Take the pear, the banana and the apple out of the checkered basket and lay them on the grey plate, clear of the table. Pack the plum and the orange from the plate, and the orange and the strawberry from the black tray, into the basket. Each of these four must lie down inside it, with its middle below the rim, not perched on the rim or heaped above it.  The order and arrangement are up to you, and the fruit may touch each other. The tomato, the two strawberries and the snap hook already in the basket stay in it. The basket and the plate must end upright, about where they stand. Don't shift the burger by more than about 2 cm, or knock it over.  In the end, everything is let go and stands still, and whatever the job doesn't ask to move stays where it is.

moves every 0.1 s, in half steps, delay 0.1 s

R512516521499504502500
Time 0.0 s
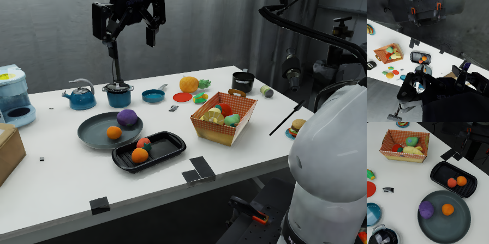C530 R476541393493598518429507430089e581475315

R526532541497508501500
R548560580496518505500
R565580611495526509500
R579598633494536511495
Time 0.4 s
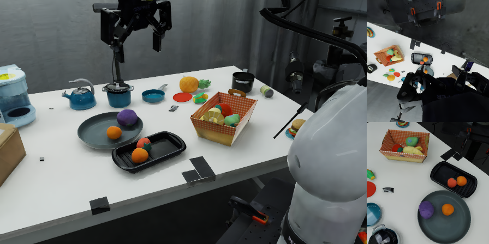C530 R479545398492598517425505434089e580475315

R585606640494540513495
R586608642493544514492
R585606640495548515500
R581604638494552517494
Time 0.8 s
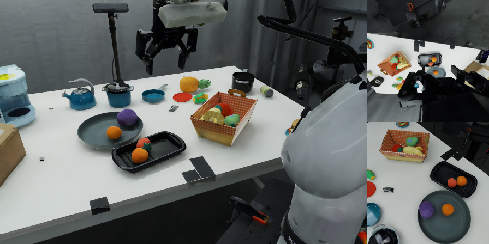C530 R492561418489598515412497452082e576473320

R579604638493556519500
R575606638495560521493
R576608641495562521500
R576608641497562522494
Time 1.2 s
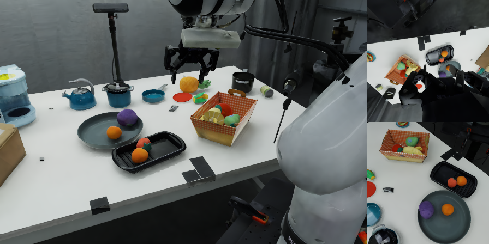C530 R505576438483597516404487477075e569470331

R577608643497562520500
R578606648500558519500
R580606655502554518500
R582606662504548514500
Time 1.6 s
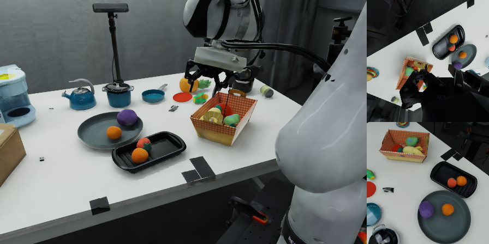C530 R517592456477595520404475508070e561471347

R585610665504544512500
R584612667506538508500
R585612669506534508500
R557582628505522504500
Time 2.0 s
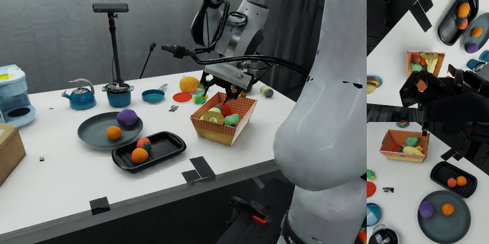C530 R530607476475593527411467531070e551476367

R529552588504510501500
R505522553
R491500533
R490490522506500502500
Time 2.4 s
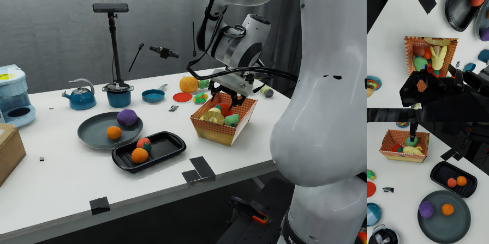C530 R536617487477593528413468537070e547484380

R496488518
R500492513
R504496506
R504500501
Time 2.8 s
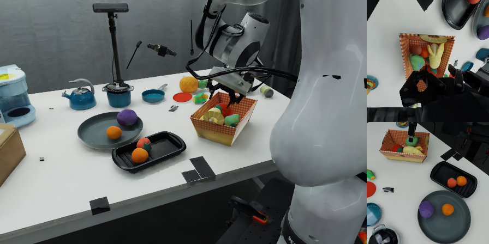C530 R535615489476592530413466536070e546484380

hold
hold
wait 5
R500528513499500502500
R498554525
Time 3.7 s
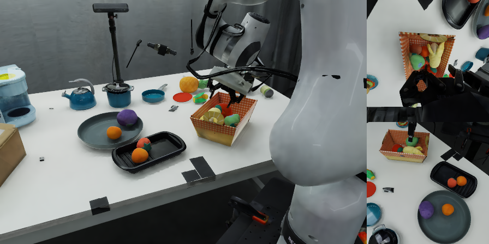C530 R535615489476592531413466536070e547485381

R492576535
R487590542499500502500
R486578540
R488560536
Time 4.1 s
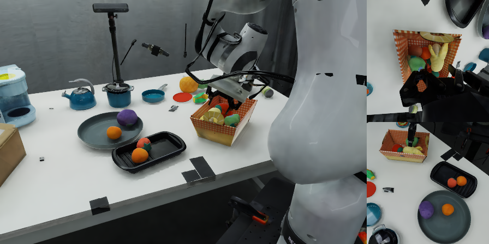C530 R534624491475592530414465537070e545489387

R491542533
R490530528
R491528525
R492530523
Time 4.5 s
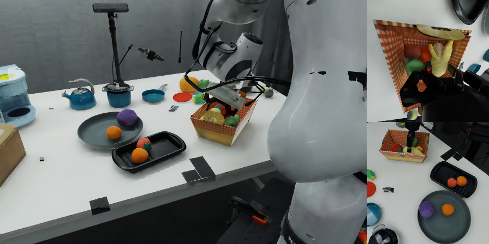C530 R532631494475592530414465537070e544494392

R497522516
R499516510
R502506505
R504500501
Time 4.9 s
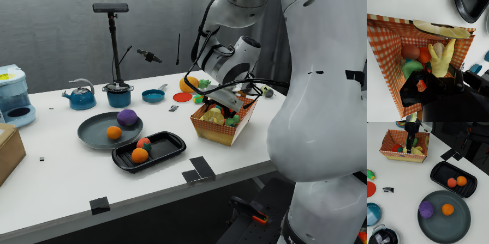C530 R532634495475592530414464537070e544496394

hold
hold
R502498501500500500460
R502498501500500500460
R502498501500500500460
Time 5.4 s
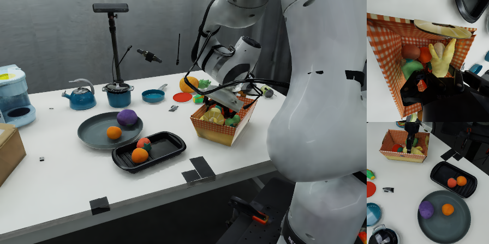C530 R532634495475592530414464537062e544496394

R500498500500500500460
R502498501500500500460
R503500499500500500460
R503500499500500500460
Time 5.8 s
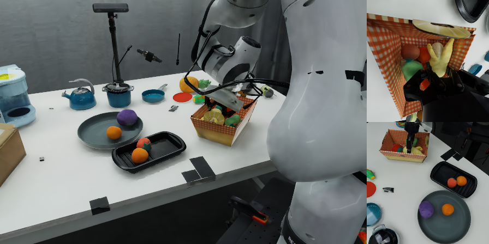C530 R532634495475592530414464537047e544496394

R501500498500500500460
R500498500
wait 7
R498478495
R495456490
R487408494
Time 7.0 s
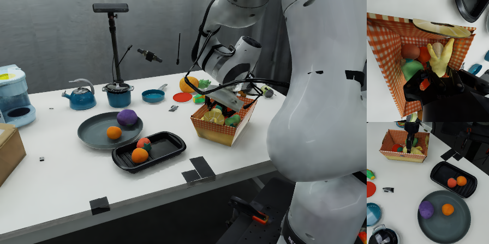C530 R532633495475592530414464536047e544496393

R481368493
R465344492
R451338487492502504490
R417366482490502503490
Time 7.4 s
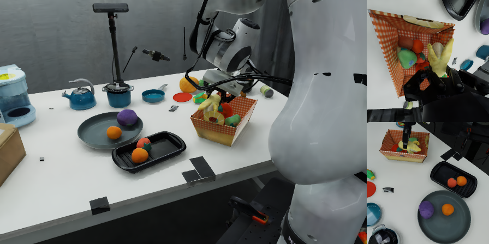C530 R530616499476591533413465534045e544490387

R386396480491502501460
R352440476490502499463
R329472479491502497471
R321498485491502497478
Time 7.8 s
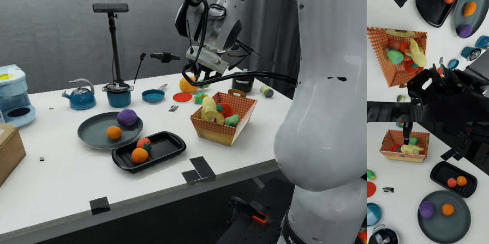C530 R513599499475591533412464533019e542484378

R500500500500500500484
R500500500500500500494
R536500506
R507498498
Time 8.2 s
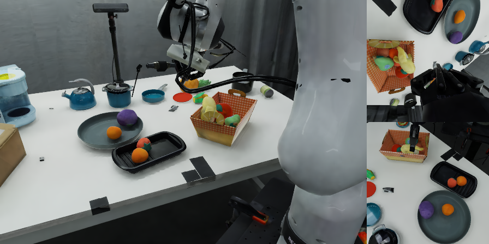C530 R502598497475591532412465532000e539484377

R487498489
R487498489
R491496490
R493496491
